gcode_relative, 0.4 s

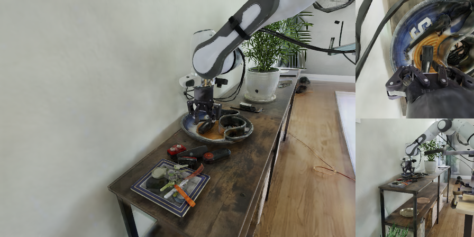R 697 -178 32, 0 0 -100, -100 -1 0, 63. Camera 378 429 390, 54 -72 -43, -82 -57 -7

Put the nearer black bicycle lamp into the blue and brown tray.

G91 G1 X-0.3 Y0.4 Z0.2 A0.0 B0.0 C0.0 S63.0
